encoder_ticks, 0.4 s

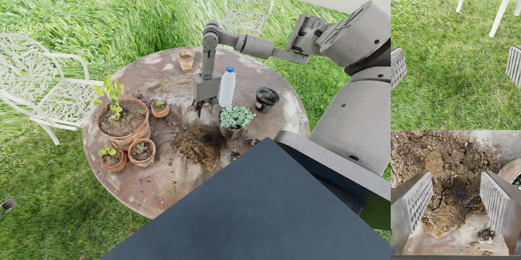R joints -66 51 71 -108 61 101 58, 445 -388 156, 1 -1 -100, -21 -98 1, 43. L joints 75 104 -95 -78 10 43 -19, 602 449 41, 73 2 -68, 2 -100 -1, 81. Torso joints 154. Base. Head -36 54. Camera 47 -36 777, 45 -35 -82, -59 -81 1
1299,2627,2857,817,2747,3198,2711,43,2897,3228,966,1161,2165,2540,1833,81,154,0,0,2048,1643,2667

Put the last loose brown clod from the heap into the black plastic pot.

1309,2666,2836,844,2712,3193,2722,45,2897,3228,966,1161,2165,2540,1833,81,154,0,0,2048,1644,2666
